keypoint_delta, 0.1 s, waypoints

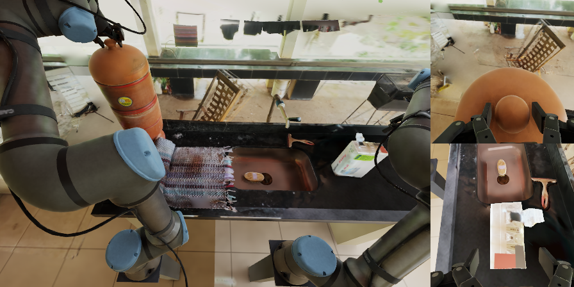R 801 619 535, -47 88 -1, 8 6 99, 88. L -399 315 745, -9 81 58, 99 0 14, 63. Camera 894, 1 78 63, 100 -2 0

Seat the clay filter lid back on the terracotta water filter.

R501501501499499495499500504 L501491497507502500489502496
